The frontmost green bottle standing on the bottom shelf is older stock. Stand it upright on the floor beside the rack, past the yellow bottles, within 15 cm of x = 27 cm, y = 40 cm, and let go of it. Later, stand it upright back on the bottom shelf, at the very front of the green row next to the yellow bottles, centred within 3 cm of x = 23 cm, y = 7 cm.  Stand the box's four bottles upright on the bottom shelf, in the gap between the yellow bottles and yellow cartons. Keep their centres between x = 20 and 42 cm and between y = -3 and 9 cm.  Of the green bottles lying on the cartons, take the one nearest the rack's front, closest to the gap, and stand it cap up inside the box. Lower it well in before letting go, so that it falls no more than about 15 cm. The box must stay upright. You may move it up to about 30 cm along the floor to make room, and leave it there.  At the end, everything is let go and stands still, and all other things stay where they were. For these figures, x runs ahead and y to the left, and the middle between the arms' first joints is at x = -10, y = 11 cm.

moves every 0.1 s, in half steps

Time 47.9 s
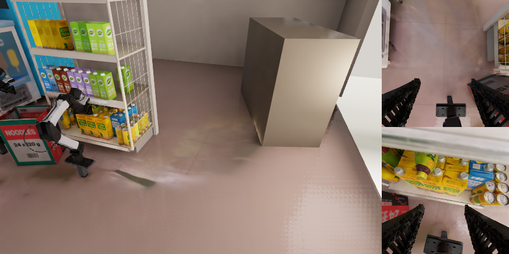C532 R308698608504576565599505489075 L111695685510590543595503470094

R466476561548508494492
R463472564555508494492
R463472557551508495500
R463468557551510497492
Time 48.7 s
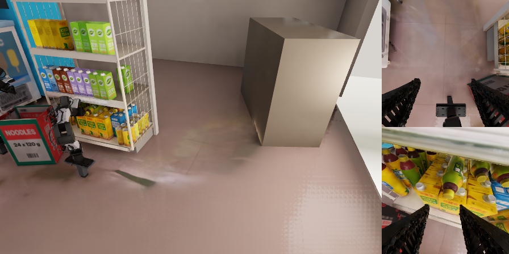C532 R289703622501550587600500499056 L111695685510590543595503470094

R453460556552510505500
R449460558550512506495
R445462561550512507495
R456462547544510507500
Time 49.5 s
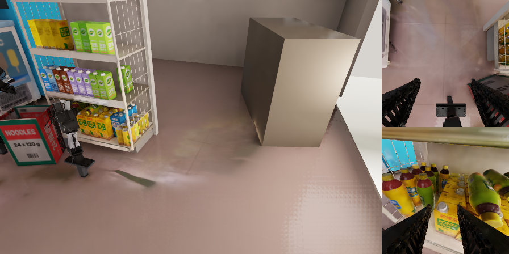C532 R270705636501522598600498499050 L111695685510590543595503470094

R454462535542510506500
R443468540544508505500
R441478539542508506500
R443470540544508507500
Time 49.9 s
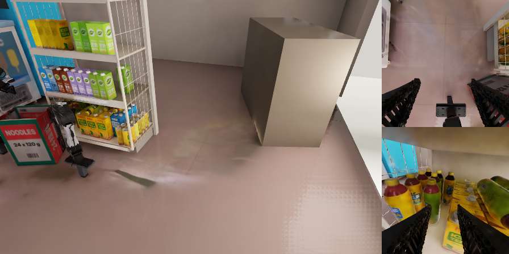C532 R260708643502509600600495498050 L111695685510590543595503470094

R451460538545506509500
R463452530540506513500
R469440528538506515500
R472434525534504517500
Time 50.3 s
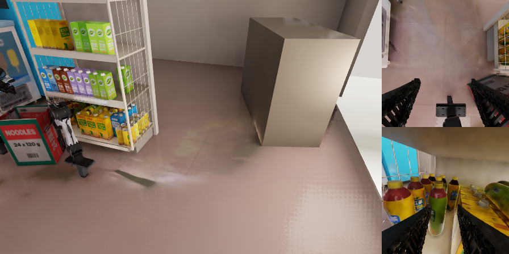C532 R254710649503496600600495497050 L111695685510590543595503470094

R474448525529504514500
R479462521524504509500
R483466518519502509500
R486470515517502507500
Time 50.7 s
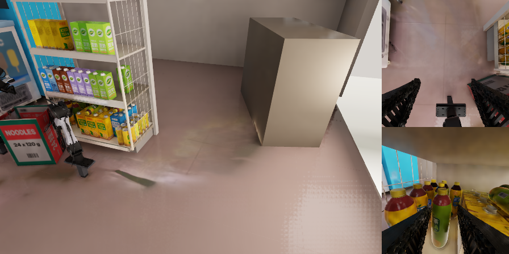C532 R251708652504489599600497496050 L111695685510590543595503470094

R488470514517502507500
R486474517514502506500
R485480519514502504500
R490480514512502505500
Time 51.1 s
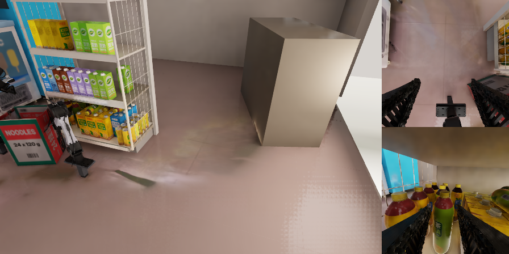C532 R249707654504485599600497495050 L111695685510590543595503470094

R493480511510502505500
R495478506508502506500
R495478506508500506500
R495482506506500505500
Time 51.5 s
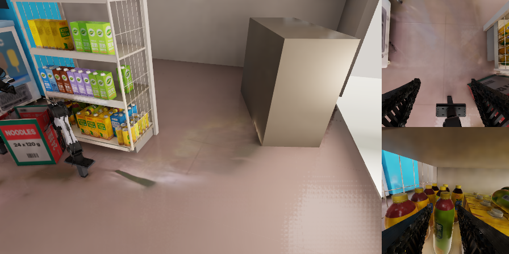C532 R249707654504483598600498495050 L111695685510590543595503470094

R495482506506502505500
R495486504
R497494503
hold
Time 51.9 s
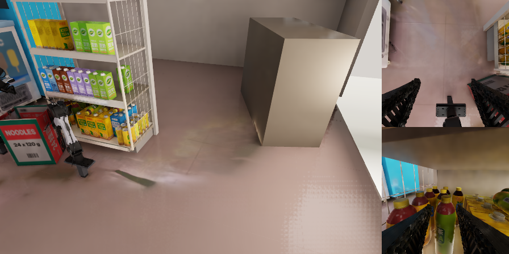C532 R248705655505481598600500495050 L111695685510590543595503470094

hold
hold
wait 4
R501518518
R502538539498502501500
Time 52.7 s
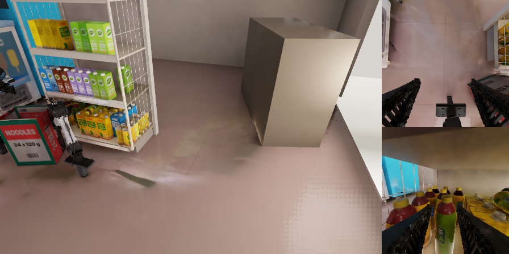C532 R247706656506481598600500494050 L111695685510590543595503470094

R506540561500504500500
R513530569
R511508557503502503500
R503490545506498505500
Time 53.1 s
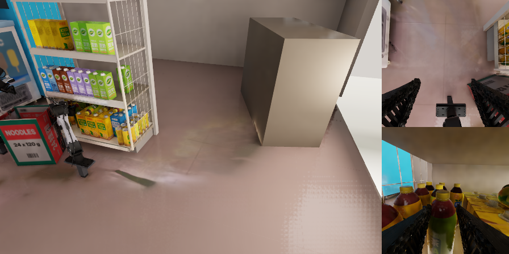C532 R251711666512481598599499487050 L111695685510590543595503470094

R497486537505494503500
R496490535504494501500
R497496532
R493504523499494496500
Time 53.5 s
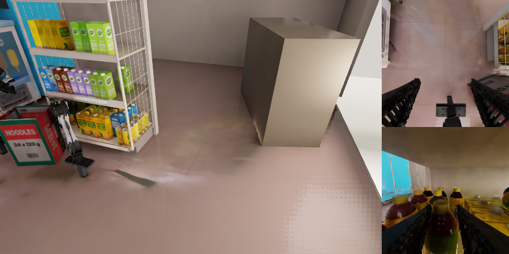C532 R252708671514478596599502486050 L111695685510590543595503470094

R491496524499494496500
R490488530498496494500
R491494526498496494500
R493506519496496493500
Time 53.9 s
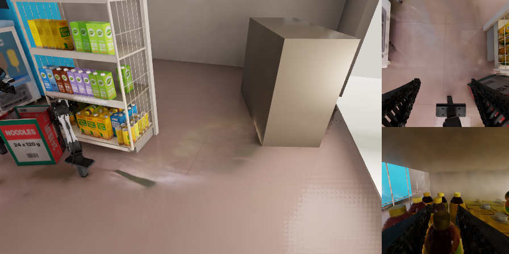C532 R252703674515475595599505485050 L111695685510590543595503470094

R491522511491494490500
R488522510491494490500
R488520510491494490500
R490520507493494492500
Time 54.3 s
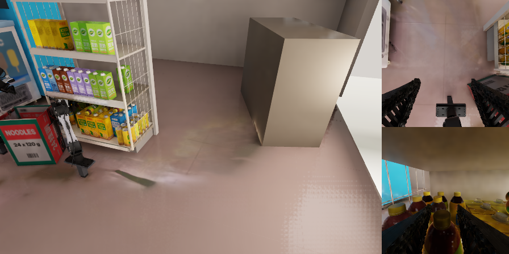C532 R252704674515476596599503486050 L111695685510590543595503470094

R492516507493494492500
R495512506496496495500
R497510503
R500506500
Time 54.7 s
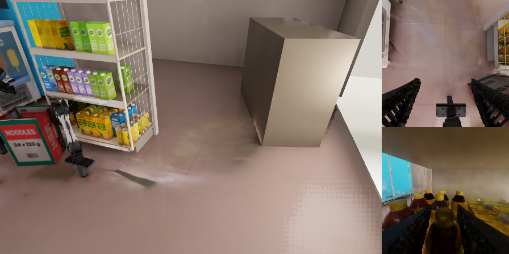C532 R251706675512477597599500488050 L111695685510590543595503470094

hold
hold
hold
R501500498500500500460
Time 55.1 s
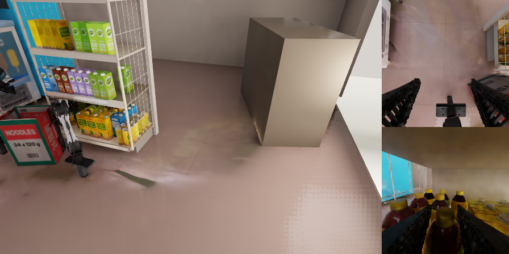C532 R251706675512477597599500488040 L111695685510590543595503470094

R501500498500500500460
R501504498498500501470
R501504498498500501472
R501504498498500501472
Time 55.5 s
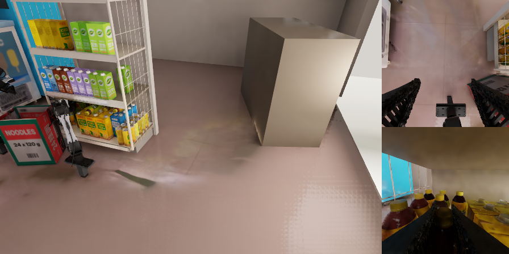C532 R251705675511477597599500488029 L111695685510590543595503470094

R501504498498500501472
R501504498
R501504498
R502504499
R502504499
R502504499
R500504500
R500504500
R500504500
R502474493507500504490 L519490488504510499500
R507444488516498512490 L539480478507518496500
R506432486521498512490 L544476474509520495500
R506416471528496516490 L555464462515526493500
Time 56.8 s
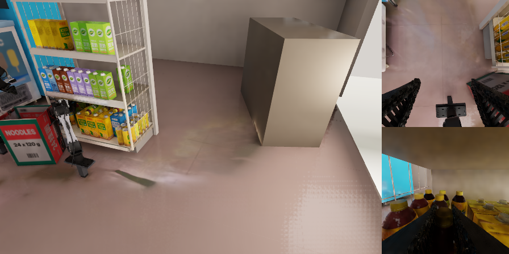C532 R251705675511477597599501489029 L116694684513589543593504464094

R505400456535492519490 L563454453518532490500
R506394450539492519490 L561456454518532490500
R501406441532490517490 L565454453517534488500
R490418432527486513490 L569454454517536486500
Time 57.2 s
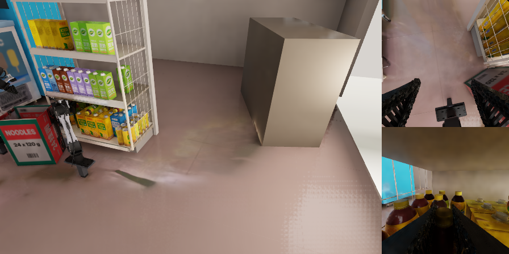C532 R252705671509475596600502491029 L125690678523586546587504450094

R483424432522486512490 L563456460515534487500
R476430428518484511490 L565450459516536485500
R473436425514482512490 L568442456520538483500
R478440429514484512490 L563440460522534483500
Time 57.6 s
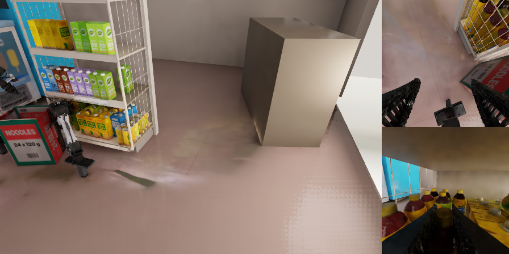C532 R250705662502477597600500498029 L135687673534584543577502436094

R476436422512480513490 L564434457523534480500
R472430416510478514490 L565432459523534478500
R472428415509476514490 L564434462521534479500
R470408417510474514490 L563434460520534477500
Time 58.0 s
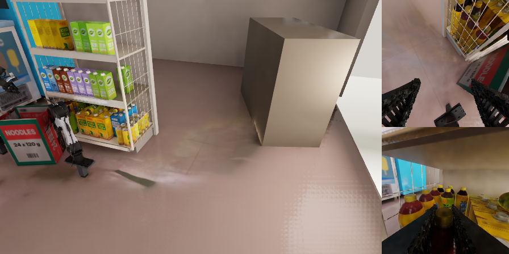C532 R247705650492482598600499508029 L144683667545579541566502425094

R474390422513474515490 L562434458520534475500
R478374423516474518490 L564432455520534475500
R481346431522474523490 L563428453519534473500
R487348452527480527490 L544436468516526476500
